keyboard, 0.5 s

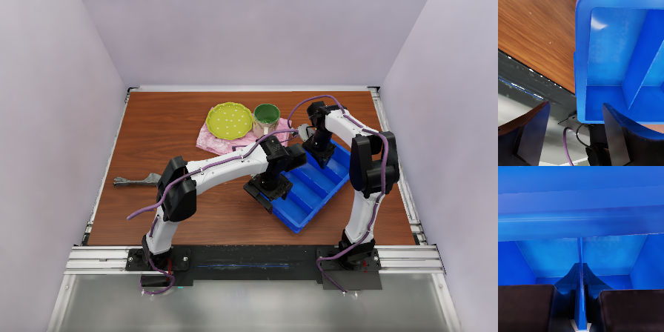R 267 896 530, 1 100 -1, 71 0 70, 3. L 80 824 350, -1 100 -1, 71 2 71, 59. Camera 947, 0 86 51, 100 0 0

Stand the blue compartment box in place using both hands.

R> x3 L> d4 f25 s2
